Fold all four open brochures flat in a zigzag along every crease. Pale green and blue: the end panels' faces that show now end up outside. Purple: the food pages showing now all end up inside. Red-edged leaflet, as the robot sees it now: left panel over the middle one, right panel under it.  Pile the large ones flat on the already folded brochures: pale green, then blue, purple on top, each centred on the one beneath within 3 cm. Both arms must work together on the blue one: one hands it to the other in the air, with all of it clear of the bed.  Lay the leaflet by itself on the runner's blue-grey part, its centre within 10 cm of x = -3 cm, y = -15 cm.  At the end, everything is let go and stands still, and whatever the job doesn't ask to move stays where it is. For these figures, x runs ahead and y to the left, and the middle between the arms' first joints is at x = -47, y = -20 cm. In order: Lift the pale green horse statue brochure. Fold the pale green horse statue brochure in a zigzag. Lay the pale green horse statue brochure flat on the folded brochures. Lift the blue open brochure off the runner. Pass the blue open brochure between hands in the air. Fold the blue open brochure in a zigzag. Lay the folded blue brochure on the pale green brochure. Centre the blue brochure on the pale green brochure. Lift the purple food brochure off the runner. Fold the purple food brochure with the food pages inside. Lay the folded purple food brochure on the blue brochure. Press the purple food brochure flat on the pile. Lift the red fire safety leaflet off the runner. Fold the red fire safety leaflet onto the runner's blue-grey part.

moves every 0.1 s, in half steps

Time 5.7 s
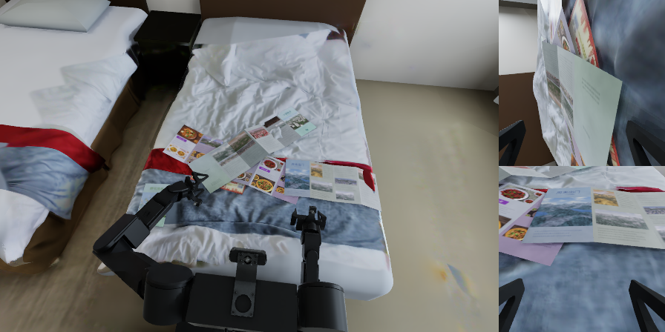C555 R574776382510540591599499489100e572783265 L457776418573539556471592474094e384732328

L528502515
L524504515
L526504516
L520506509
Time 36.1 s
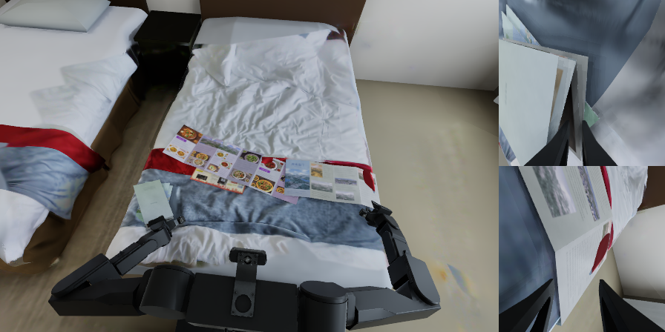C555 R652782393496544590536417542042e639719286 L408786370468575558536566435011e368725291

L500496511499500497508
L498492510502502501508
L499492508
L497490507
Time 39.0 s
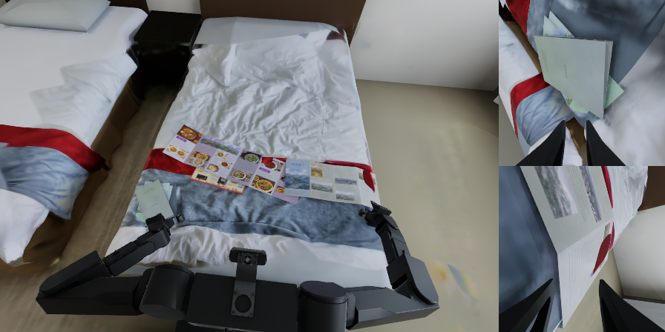C555 R651783394495544590536417542042e639720287 L409769367464567564532574441019e365715291

R496526500
R501516507
R504508515
R507502523
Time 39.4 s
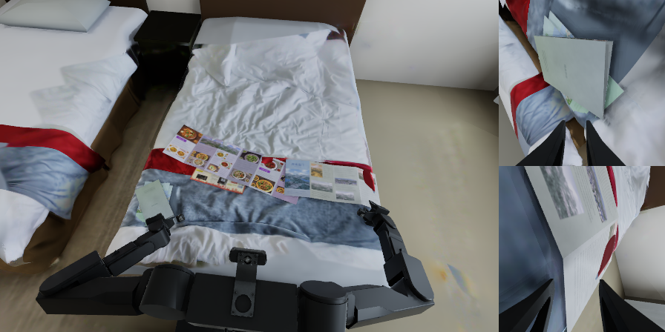C555 R651786396495544590536417543042e638722290 L409769367464567564532574441019e365715291

R505502524
R505502522
R507500523
R507500514
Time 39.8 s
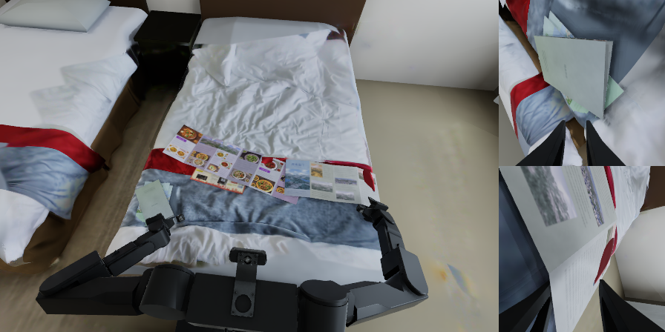C555 R651786401495544590536417543042e636724294 L409769367464567564532574441019e365715291

R505500504
R503502497500500500460
R503502497500500500460
R503502497500500500474
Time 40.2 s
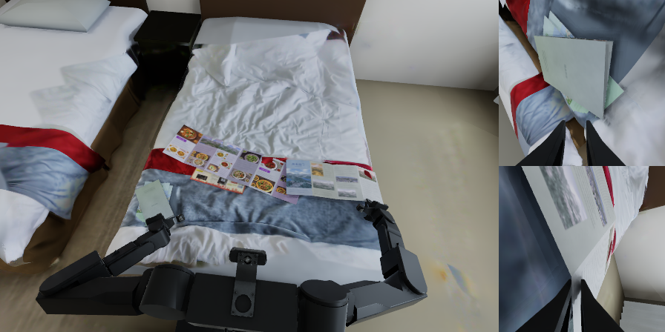C555 R652785401495543590537417542008e636724294 L409769367464567564532574441019e365715291

R502502496499500502493
R500504496497500501494
R500504496497500501494
R508478497509502500494
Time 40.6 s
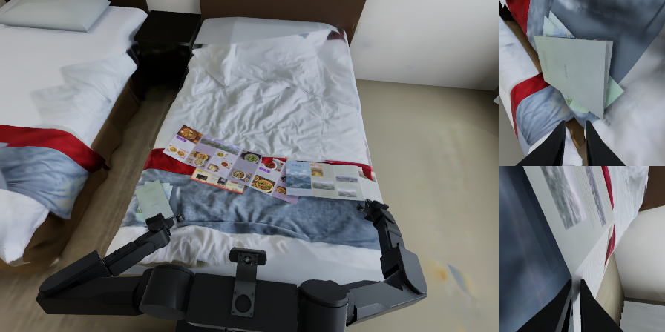C555 R652785402495542591537416541007e636724294 L409769367464567564532574441019e365715291

R517454497519506497494
R522446490521510498494
R520440489521508498500
R510460493513502499500
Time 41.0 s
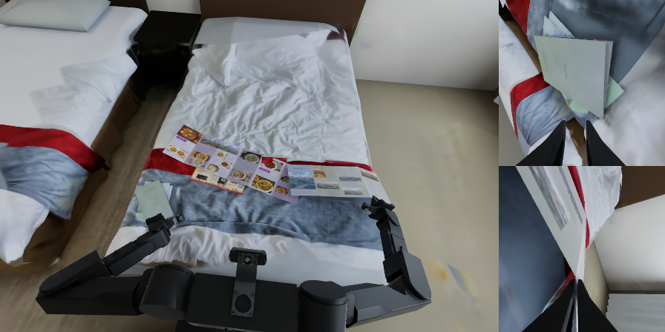C555 R656776401501530595537411528002e637723291 L409769367464567564532574441019e365715291

R499484497
R496494498
R496494498
R496494498
R496494498
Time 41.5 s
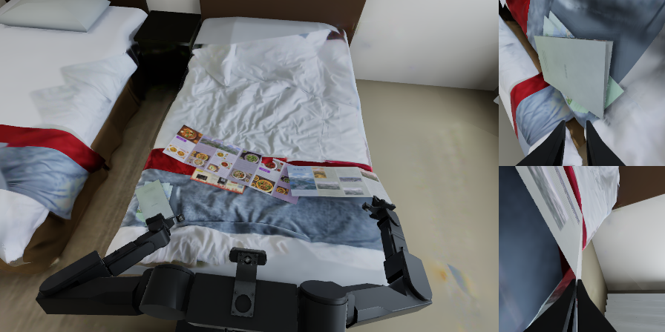C555 R656775401501529596537411527002e637723290 L409769367464567564532574441019e365715291

R498494499
R500494500
R501496498
R503496499
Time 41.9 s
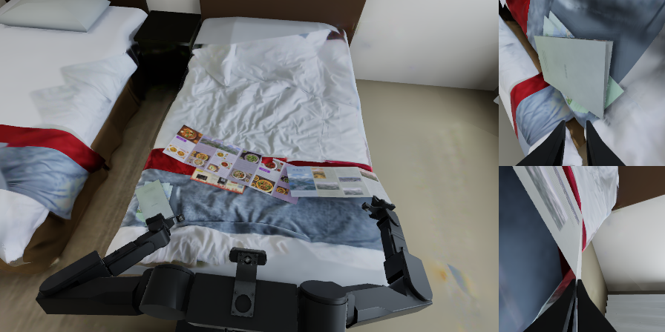C555 R656775401501529596537411527002e638722289 L409769367464567564532574441019e365715291

hold
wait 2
R498472499502500496499 L511490505504510500500
R496448498505498494499 L525480509508520501500
R486404498510492487499 L539460515515532507505
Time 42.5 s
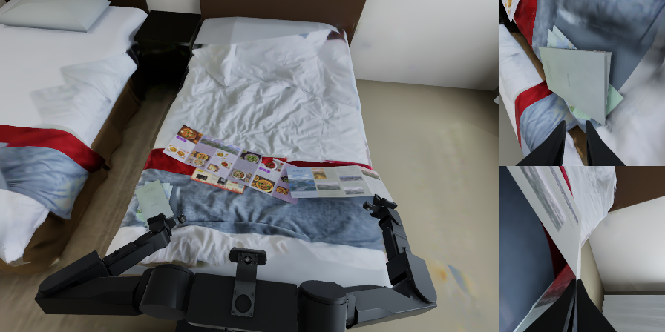C555 R656768400501528596534410525002e639719287 L413767368471565570526576441020e365714291

R481378498513490486499 L550450520519540506500
R472360499514486482499 L560444522521540503505
R473356501514488482499 L565446522522540499500
R471352502517488481499 L568440528526540496500
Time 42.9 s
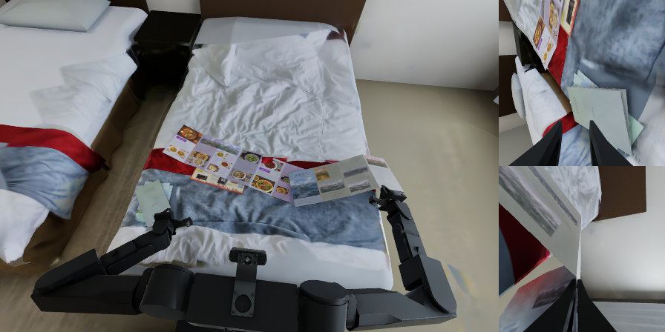C555 R653744399498520598523405520002e642707280 L426758372494553584510584447025e364711292

R471350502517488481499 L566442529524540495500
R472354499516488483499 L567440532524538491505
R472352499519490482499 L565442531524538491505
R462358492515488485499 L569440531524538486506
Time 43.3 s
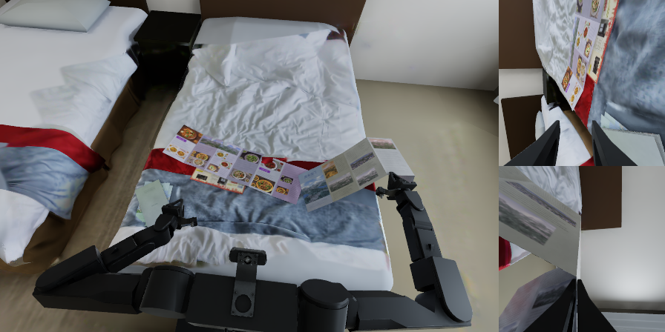C555 R648717398492511599511401512002e644698274 L441746377525539589502591460030e364711294

R447362487513484490499 L565446531520536485500
R428370479514480498499 L560448531521538487505
R414378472514476504499 L549452533519536491500
R397404465505470509499 L540456529520536496505
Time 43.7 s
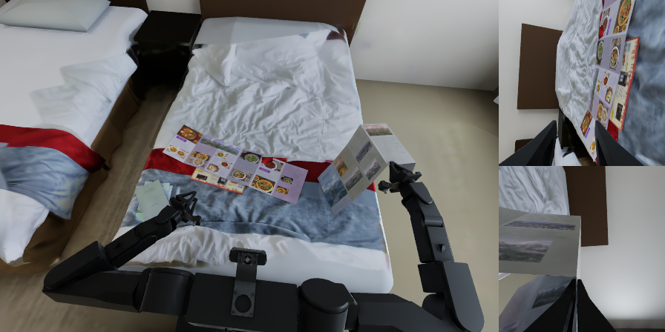C555 R635694393478506597512401508002e644692269 L456736380556523580500596472036e366715297

R386414460502466514499 L535456524522536499500
R380428455500466515499 L527464519524534504505
R377438452496466518499 L522464514526534505500
R374442453494464517499 L515468507527532508506
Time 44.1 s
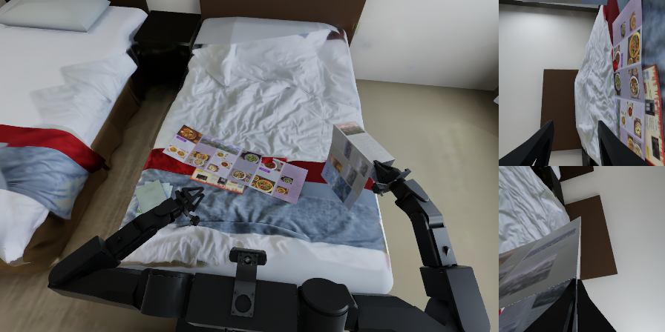C555 R611683384454505589524404518002e644690266 L463728380577512563492599491042e367717300

R376442453494464517499e501524513 L508468506534530513500
R376440453494466519499 L501474498535528516506
R368448456494462519499 L495474496539528515500
R368458456490462517499 L490478489541526516506
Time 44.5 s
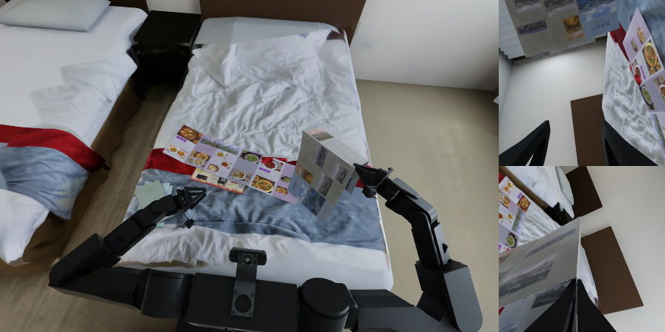C555 R587673374434505575531411534002e644694271 L466722375590504543485596522049e367716301

R371444455490464517499 L480478491545524518500
R374446454490462513499 L474484484546524519506
R371450455489462515499 L471486487547520517500
R373456456485462513499 L470494484547518517505
